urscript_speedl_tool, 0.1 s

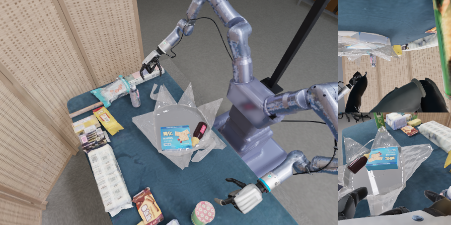R -97 787 801, 18 47 -86, -98 15 -12, 88, tips -22 82 132, -38 156 136, -36 84 91, -54 79 83, -68 78 71. L 218 849 209, -77 34 55, -60 -9 -79, 89, tips 21 78 136, 30 156 142, 30 73 86, 44 80 72, 60 82 59. Camera 1007, 0 82 58, 100 0 0

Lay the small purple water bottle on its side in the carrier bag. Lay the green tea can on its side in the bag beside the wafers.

speedl(in_tool([-0.102, 0.218, -0.132, -0.63, 0.58, -0.04]), a=5) # right
rq_move(0) # right
set_thumb([0.000, 0.000, 0.000]) # right
set_index([0.000, 0.000, 0.000]) # right
set_middle([0.000, 0.000, 0.000]) # right
set_ring([0.000, 0.000, 0.000]) # right
set_little([0.000, 0.000, 0.000]) # right
speedl(in_tool([0.130, 0.188, -0.109, -0.56, -0.42, -0.39]), a=5) # left
rq_move(6) # left
set_thumb([0.000, 0.000, 0.000]) # left
set_index([0.000, 0.000, 0.000]) # left
set_middle([0.000, 0.000, 0.000]) # left
set_ring([0.000, 0.000, 0.000]) # left
set_little([0.000, 0.000, 0.000]) # left
